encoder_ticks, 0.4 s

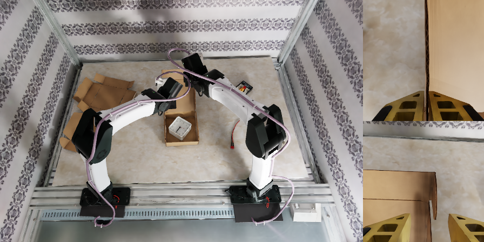R joints 33 108 94 -33 21 20, 454 -71 212, 73 6 -68, 8 -100 0, 33. L joints -38 108 81 -34 -27 -36, 395 64 126, 63 6 -77, 6 -100 -3, 1. Camera -169 -28 936, 49 2 -87, -1 -100 -2
2420,3271,3120,1669,2285,2278,33,1618,3274,2973,1664,1746,1635,1

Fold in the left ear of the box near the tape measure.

2425,3225,3105,1634,2286,2289,33,1618,3274,2973,1664,1746,1635,0
